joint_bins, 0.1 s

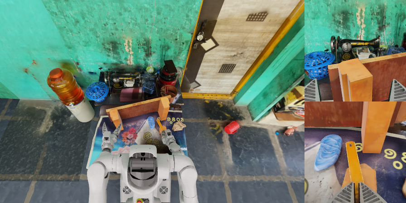R joints -95 -10 -3 -144 -1 -51 8, 371 -166 58, 70 19 -69, 26 -97 0, 6. L joints 127 -3 -8 -164 -4 16 -5, 350 257 287, 95 -1 -32, -2 -100 -2, 118. Camera -163 -19 1507, 51 -3 -86, -1 -100 3

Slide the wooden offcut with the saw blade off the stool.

127 128 128 122 128 119 127 100 128 128 128 128 128 128 128 252
